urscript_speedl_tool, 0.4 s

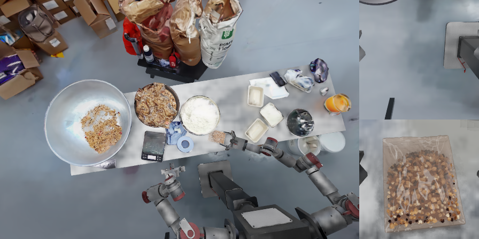R 333 1360 24, -64 72 28, 33 -7 94, 82. L -40 1234 -192, 2 100 1, 99 -2 15, 82. Camera 1463, 0 99 12, 100 0 0

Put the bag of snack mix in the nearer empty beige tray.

speedl(in_tool([0.013, -0.002, 0.022, 0.01, 0.03, -0.03]), a=5) # right
rq_move(0) # right
speedl(in_tool([0.000, 0.000, 0.000, 0.00, 0.00, 0.00]), a=5) # left
rq_move(1) # left
